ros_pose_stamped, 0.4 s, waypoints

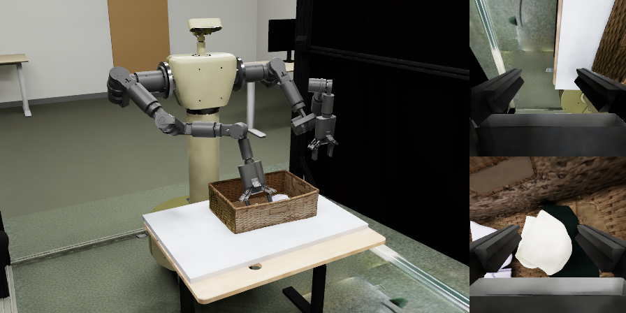R 523 22 44, 37 8 -92, -23 -96 -18, 78. L 394 427 162, -6 1 -100, 3 -100 -1, 78. Camera 1909 -836 874, -83 44 -34, 47 88 0
right_pose: {position: {x: 0.5229, y: 0.0216, z: 0.0441}, orientation: {x: -0.973, y: 0.129, z: -0.182, w: 0.066}}
right_gripper: {position: 0.0776}
left_pose: {position: {x: 0.3939, y: 0.4270, z: 0.1620}, orientation: {x: -1.000, y: -0.014, z: 0.028, w: 0.003}}
left_gripper: {position: 0.0776}

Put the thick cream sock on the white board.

right_pose: {position: {x: 0.5255, y: 0.0228, z: 0.0327}, orientation: {x: -0.973, y: 0.128, z: -0.182, w: 0.066}}
left_pose: {position: {x: 0.3931, y: 0.4249, z: 0.1603}, orientation: {x: -1.000, y: -0.014, z: 0.028, w: 0.002}}
